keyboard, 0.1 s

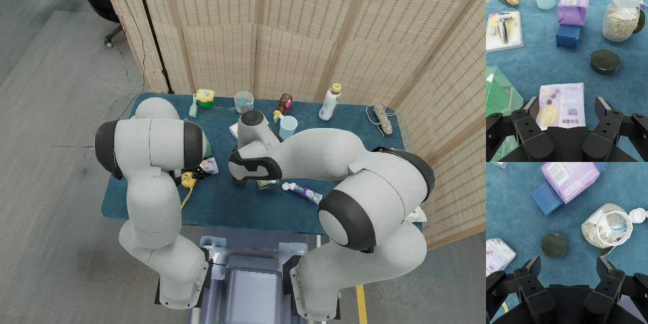R 34 955 486, 0 100 1, 86 0 -51, 75. L -149 1048 537, 69 69 23, 31 0 -95, 74. Camera 1106, 1 88 47, 100 -1 0

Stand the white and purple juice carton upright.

R> d14 r3 s4 L> f4
